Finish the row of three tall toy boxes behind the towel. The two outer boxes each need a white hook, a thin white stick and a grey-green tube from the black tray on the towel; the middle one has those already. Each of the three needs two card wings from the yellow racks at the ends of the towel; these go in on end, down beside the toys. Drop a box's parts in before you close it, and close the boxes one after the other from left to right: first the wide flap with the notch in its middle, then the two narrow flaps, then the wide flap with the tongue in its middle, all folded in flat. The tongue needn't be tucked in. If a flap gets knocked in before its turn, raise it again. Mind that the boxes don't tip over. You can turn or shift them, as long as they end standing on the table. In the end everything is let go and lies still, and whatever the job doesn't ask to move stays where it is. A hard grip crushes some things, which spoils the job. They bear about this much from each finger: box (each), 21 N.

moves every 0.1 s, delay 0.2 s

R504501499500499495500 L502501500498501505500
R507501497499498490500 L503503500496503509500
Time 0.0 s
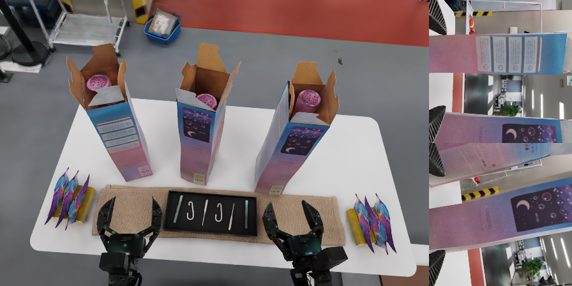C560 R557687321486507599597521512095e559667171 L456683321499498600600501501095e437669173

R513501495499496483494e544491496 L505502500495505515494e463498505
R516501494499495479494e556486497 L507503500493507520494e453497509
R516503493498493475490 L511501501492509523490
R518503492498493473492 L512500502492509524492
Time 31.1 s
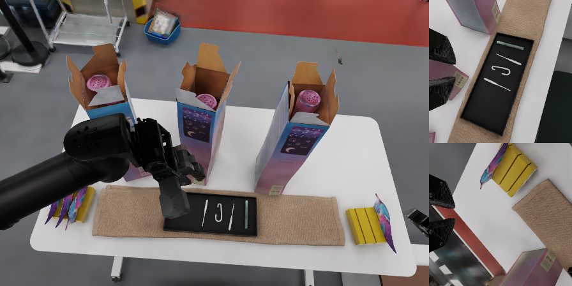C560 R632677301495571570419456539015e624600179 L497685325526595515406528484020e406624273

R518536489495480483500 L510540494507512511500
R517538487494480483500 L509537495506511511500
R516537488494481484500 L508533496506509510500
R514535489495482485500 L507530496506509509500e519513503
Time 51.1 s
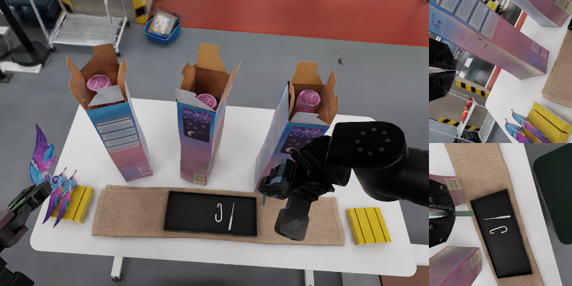C560 R542669316480597515410476537007e606565252 L410660317516541590413549494001e372586193

R508445506497509510494 L523450505509493474499
R508445506496509510494 L524445507508494474499
R508445505496509510494 L526443507506494474499
R508446506496509510494 L529440509504495473499
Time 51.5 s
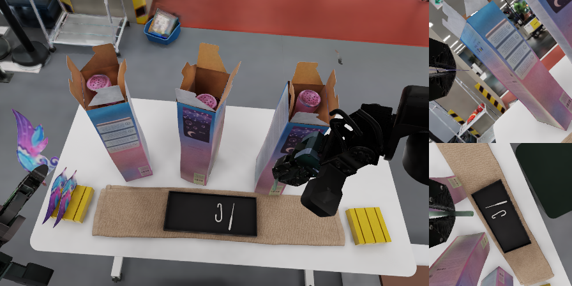C560 R544647316467594511420466550007e613565243 L416642319515525596437577490001e372589189

R507446504496509510494 L531438510502496473499e496515504
R508446505496509510494 L534437511500497474499e492520517
R508445505496509510494 L537437511499497475499
R509446507495511511494 L540436512499497475499
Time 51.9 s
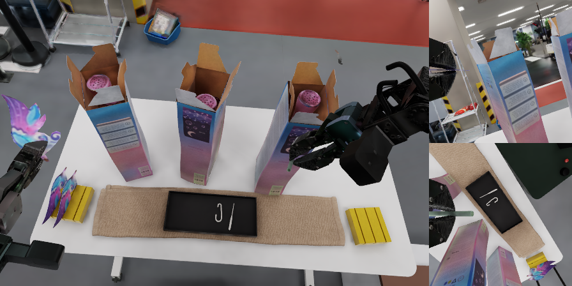C560 R547626317455589509433460562007e615565238 L424622323514522596474595482001e371594193

R509447508494512513494 L542437511498498475499
R509453511493512514494 L544439512497498476499
R508459513493512514494 L542438514497496476499
R507467515493513514494 L544440517496494474499e533472610
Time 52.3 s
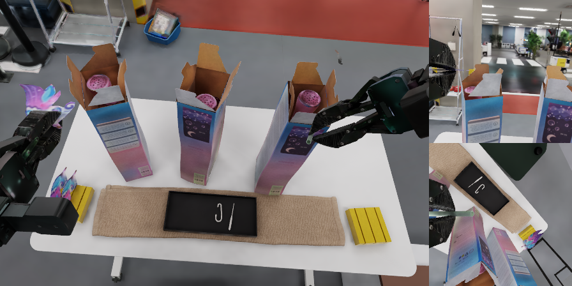C560 R550605320441580509452456576007e616565235 L439604328516527595511595471001e369599217

R507473516492514514494 L550443518493494472499e545461600
R506482518492513514494 L560448518491494468499e551454584
R505488520492513514494 L568449519489493466499e552446565
R504498523491514515494 L576453521488492463499e554445553
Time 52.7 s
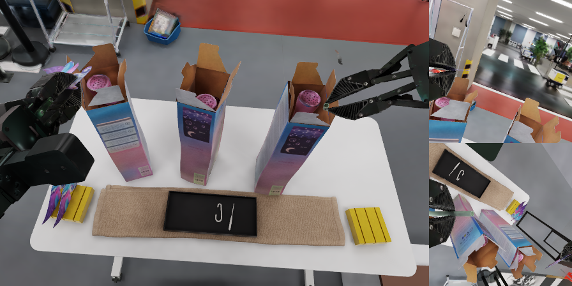C560 R552593326428568514476457587007e617566235 L450589334517527595539586468001e378589245

R504504524491513515494 L579456524488490461499e554451545
R504509523491513514494 L573467528489488462499e550467540
R504510523492513513494 L562482529492488468499e543486535
R503509520492511512494 L552499524495492475499
